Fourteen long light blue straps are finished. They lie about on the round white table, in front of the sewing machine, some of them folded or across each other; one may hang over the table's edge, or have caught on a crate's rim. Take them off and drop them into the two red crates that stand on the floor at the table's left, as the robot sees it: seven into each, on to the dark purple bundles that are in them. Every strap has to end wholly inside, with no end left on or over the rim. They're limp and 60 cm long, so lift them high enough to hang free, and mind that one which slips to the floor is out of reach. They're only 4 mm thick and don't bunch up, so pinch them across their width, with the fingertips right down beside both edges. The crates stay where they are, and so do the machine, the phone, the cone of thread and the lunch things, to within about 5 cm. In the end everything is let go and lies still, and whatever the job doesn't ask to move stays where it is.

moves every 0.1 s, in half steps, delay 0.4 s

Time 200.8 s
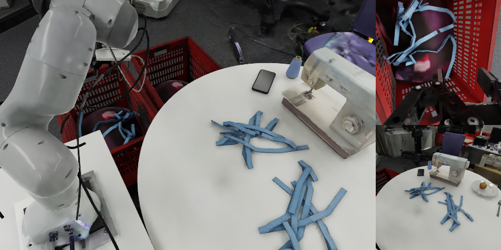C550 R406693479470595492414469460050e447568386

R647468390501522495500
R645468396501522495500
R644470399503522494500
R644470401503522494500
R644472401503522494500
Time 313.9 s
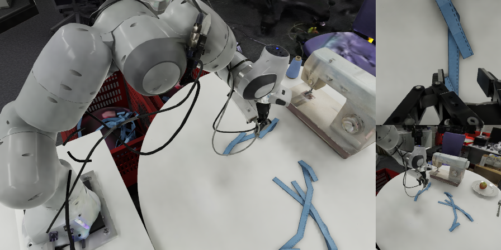C550 R563696408499600500461500592050e478568354

R497500495
R497500495
R497500495
R497500495
R497500495
R497500495
R496500498
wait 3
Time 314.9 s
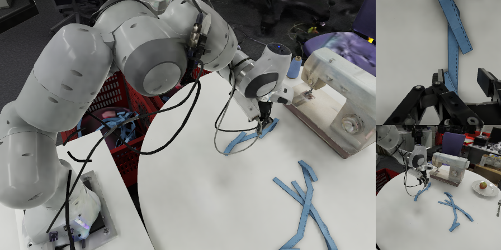C550 R564695408500600500460500592050e478569354

R500496500
R504510502
R506526503
R509550504
R512574505
R513580506
R514576508
R515558510
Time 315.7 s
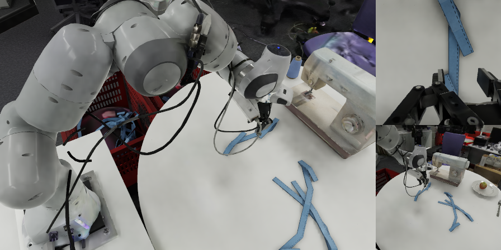C550 R563696408499600500460500592050e478569354

R518542510
R519526512
R519518512
R519514512
R518512510
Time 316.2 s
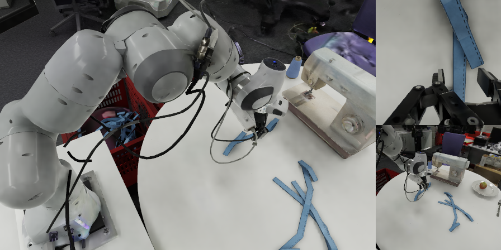C550 R562708407498600500461499592050e481574355

R518512510
R516512511
R516512511
R515512510
R511510507
R506506503
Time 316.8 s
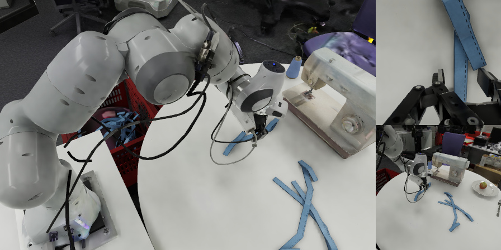C550 R563709407498600500461499592050e482576356

hold
hold
R499496498
R499496498
R496498498
